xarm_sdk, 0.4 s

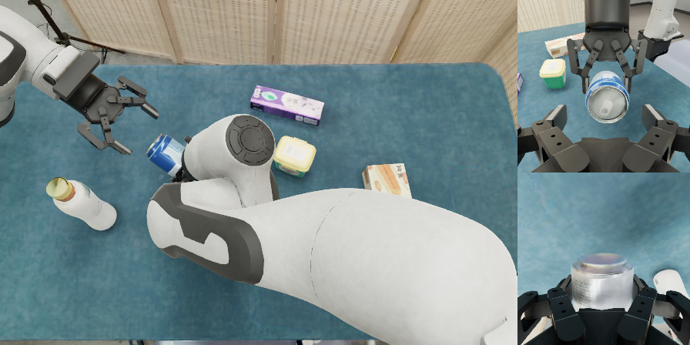R 527 170 138, 21 45 -87, -91 41 0, 61. L 571 254 194, -36 -79 -50, -91 41 0, 85. Camera 246 -8 850, 37 3 -93, 8 -100 0
right.set_servo_cartesian([527.3, 169.8, 137.6, -179.8, 30.0, -114.1])
right.set_gripper_position(611)
left.set_servo_cartesian([571.1, 254.2, 193.7, 179.6, -60.1, -114.0])
left.set_gripper_position(849)

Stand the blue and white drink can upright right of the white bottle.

right.set_gripper_position(210)
left.set_servo_cartesian([547.3, 204.6, 158.3, 180.2, -60.1, -114.3])
left.set_gripper_position(847)
